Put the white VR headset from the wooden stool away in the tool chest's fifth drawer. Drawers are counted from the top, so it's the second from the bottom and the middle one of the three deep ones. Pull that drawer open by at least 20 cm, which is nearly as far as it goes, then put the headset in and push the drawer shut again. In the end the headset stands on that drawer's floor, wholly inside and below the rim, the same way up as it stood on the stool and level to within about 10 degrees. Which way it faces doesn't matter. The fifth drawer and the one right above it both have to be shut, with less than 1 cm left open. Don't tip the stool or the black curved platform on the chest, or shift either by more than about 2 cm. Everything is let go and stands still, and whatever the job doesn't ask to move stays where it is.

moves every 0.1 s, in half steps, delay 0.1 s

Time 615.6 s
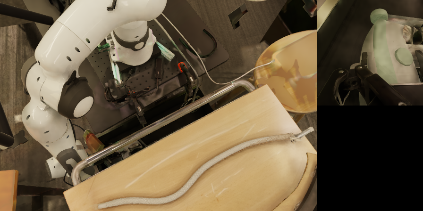C571 R456816309573558536565456439070e430666324

R501528535505498509490
R501528535505498509490
R503526535505498509490
R503526535505498509490
R504524530504498507490
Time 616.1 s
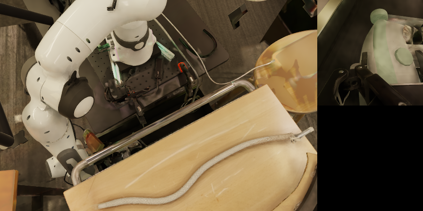C571 R456817310572559536566457439070e430666324

R503518522
R503510509
R500504500
R499500496
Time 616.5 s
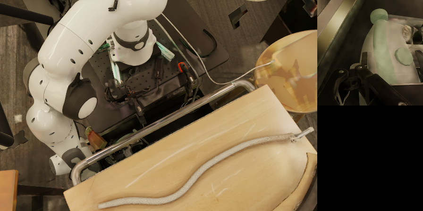C571 R456820314570561538568460439070e431667323

R496498495
R496498495
R496498495
R498498494
R499498496
hold
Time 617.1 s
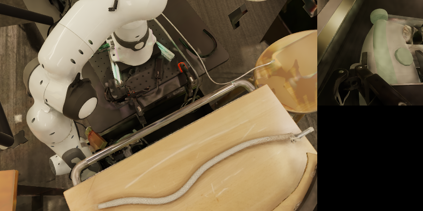C571 R456820314570561538568460439070e431667323

hold
hold
hold
R502498499501502497514
R502498499501502497514
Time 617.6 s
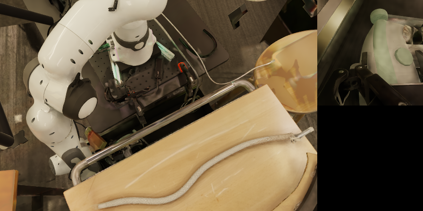C571 R456820313570561538568460439070e431667323

R502498499501502497514
R502500499500500500508
hold
R502504499
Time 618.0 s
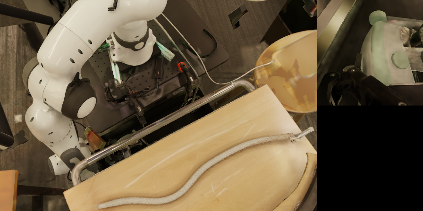C571 R456819313571560537567460438084e431666324

R503504501
R501504502
R501504502
R501504502
R501504502
R489488499503500495500
R477470495504498488500
R479440486508500474500
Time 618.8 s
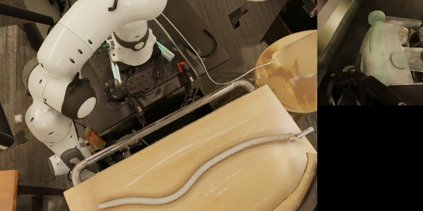C571 R456819313571559537567459438084e431666324

R479416480509504463500
R482408483507510458500
R487412487505516456500
R478422511501524460480
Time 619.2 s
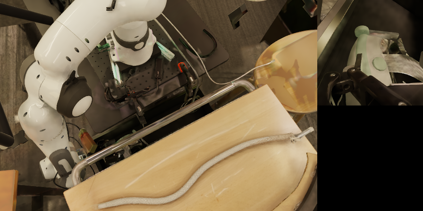C571 R455806310581545538558452434084e427666326

R468432532500530462480
R459456556501532472460
R454476570500532481468
R462490569500526487478
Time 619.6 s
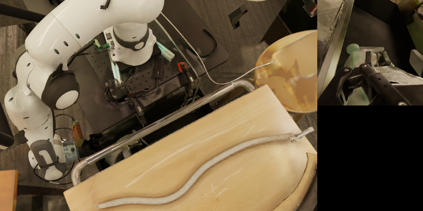C571 R450797315591531527540446426055e420666334

R468504576500522494460e468498538
R473514576499520498470e475500533
R477518571501516502473
R480532572500516506470
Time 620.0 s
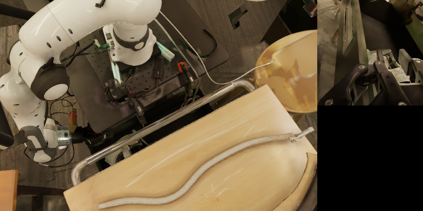C571 R444797326595528516529445422025e414667341

R478546573499518511480
R482550567498518513490
R496568552493524517500
R509582535490528520500
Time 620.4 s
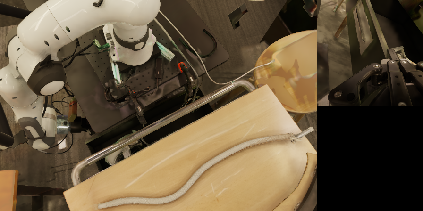C571 R440803335594532508525447419000e411667346

R513572521491524518500
R527548487489518512500
R537526452487514506500
R533512441489510504500
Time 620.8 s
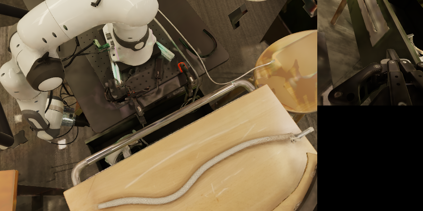C571 R443812338592538496519446418000e410670350

R536508431489508504500
R544506416487508504500
R543506419489508504500
R548504408489506504500
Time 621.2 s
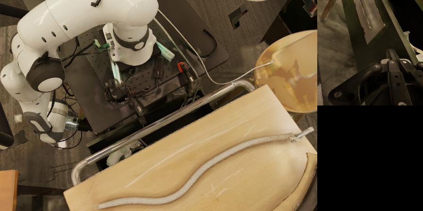C571 R447812330592538492517442420000e411670349

R551504405489504506500
R545504418491502505500
R546504415491502505500
R547502413492502507500
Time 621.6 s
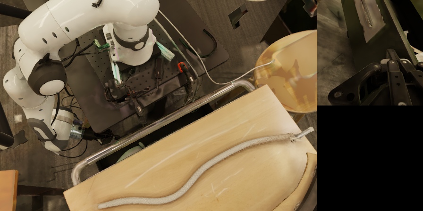C571 R453812319592539489517439423000e413670345

R541502425494502506500
R543502420494502506500
R546502415494502506500e531494454
R541502427494502506500e532494456
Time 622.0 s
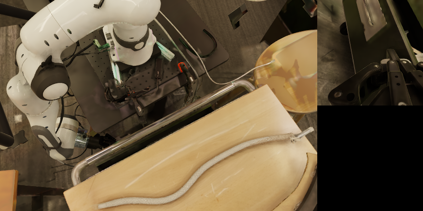C571 R459813308591540488518436425000e415670341

R545502420494500508500
R545502420492498509500
R540502424492498509500
R538502429492498509500
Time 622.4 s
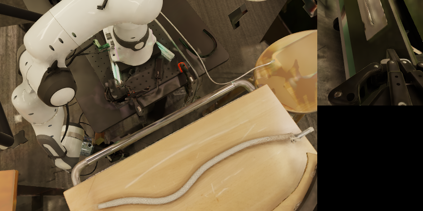C571 R464813298590542487520435426000e420669336

R532502439492498507500
R525502449492500509500
R517502463494500506500e525494473
R513504468496500506500e525494473
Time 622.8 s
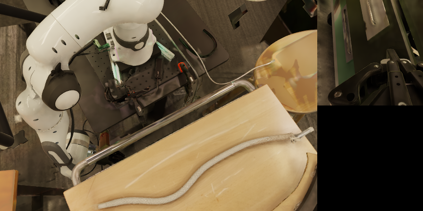C571 R469813290589544487523434429000e423669332

R510504473
R507504477
R504504482
R506504481
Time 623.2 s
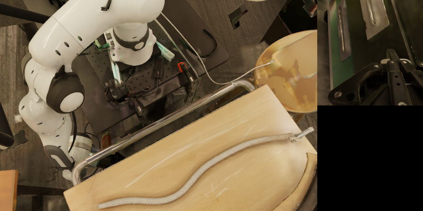C571 R471813287588545486523433429000e425669330

R506504479
R506504479
R506504479e525500479
R504504482e525500479
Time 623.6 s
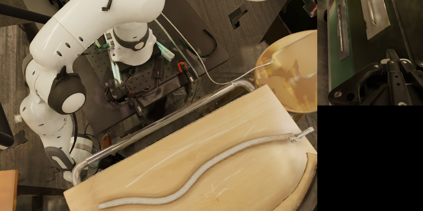C571 R472813286588545487524433430000e426669329

R503502484
R503500489
R499498492
R499496490
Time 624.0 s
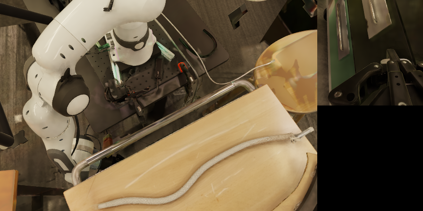C571 R472813285588546487524434429000e428669327

R499496490
R499496492
R499496492
R499496492
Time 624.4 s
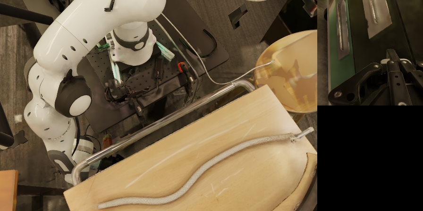C571 R472813285588546487525433430000e428669327

R499496492
R499496492
R499496492
R499496492
R499496492
R499496492
R499496492
R491494503
R480492515
R470490529500502500535
R464490544500502500535
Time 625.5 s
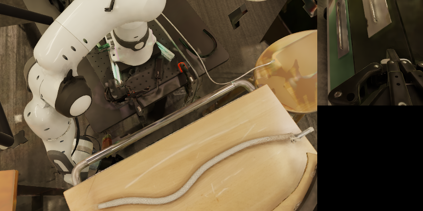C571 R471813285588546487525433430001e428668327

R463490554501502497532
R472490556501500497522
R478492560503500497540e482484508
R484494560504498499539e486484502
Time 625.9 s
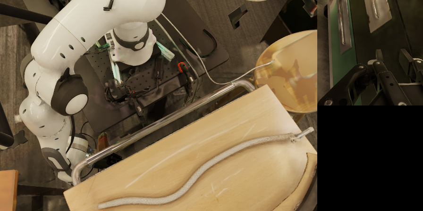C571 R466812286587546484524432431033e426667328

R489496556504496501535
R491496556504496501528
R493496555504496501519
R496496552506496500509
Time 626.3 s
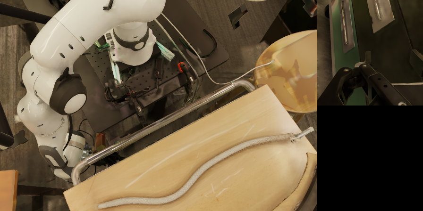C571 R464812289588546484523431431065e425667328

R494496552506496500518
R494496551506496500517
R495496548504496501515
R496498546504496501505
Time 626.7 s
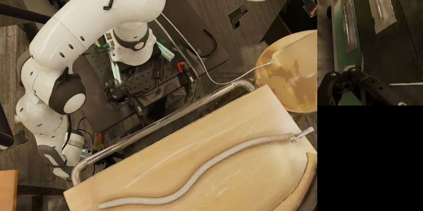C571 R463811290587546484523432431085e425666328

R500498544
R501498542
R501498542
R501498542
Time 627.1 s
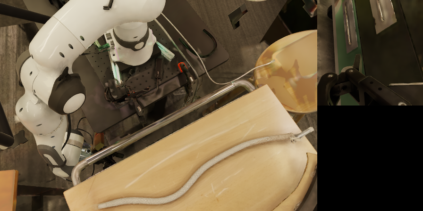C571 R462811291587546485524432431087e425666328

R502498537
R500498525
R498500513
R497500505
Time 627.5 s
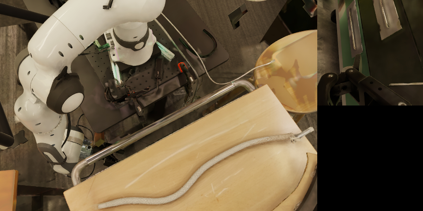C571 R463811295588546486523433430087e424665329

hold
R500504500
R501506497
R501506497
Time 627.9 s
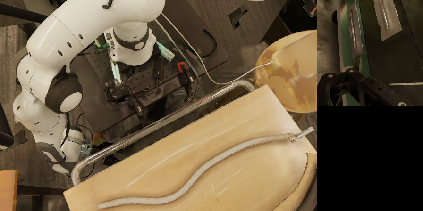C571 R462810296588546486524433430087e423664329

R501506497
R503506495
R503504497
R501504497
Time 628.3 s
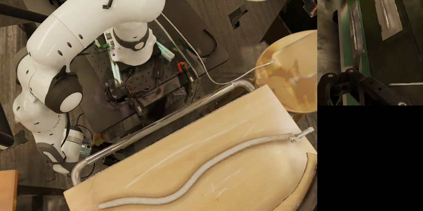C571 R462810296588546487525433430087e423664329

hold
hold
hold
hold
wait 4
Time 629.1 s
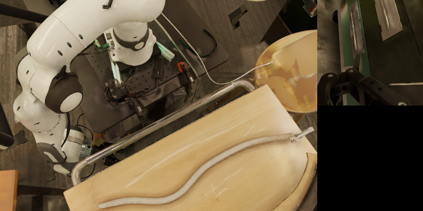C571 R462811296588546487525433430087e423664329

hold
hold
hold
hold
hold
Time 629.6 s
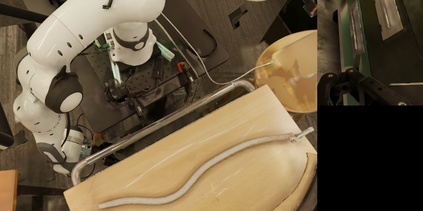C571 R462811296588546487525433430087e423664329

done
